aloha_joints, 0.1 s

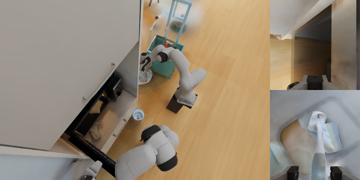R joints -26 79 8 -83 -2 157 -68, 579 -473 123, -2 14 -99, 100 2 -1, 44. L joints 3 -5 58 -115 -12 82 107, 246 653 727, 0 -56 -83, -1 -83 56, 0. Camera 74 488 1789, 23 -36 -90, -85 -53 0
[0.048, -0.092, 1.020, -2.001, -0.212, 1.433, 1.865, 0.00, -0.446, 1.372, 0.141, -1.445, -0.036, 2.742, -1.184, 0.56]

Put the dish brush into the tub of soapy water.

[0.048, -0.092, 1.020, -2.001, -0.212, 1.433, 1.865, 0.00, -0.438, 1.478, 0.140, -1.319, -0.044, 2.735, -1.189, 0.58]
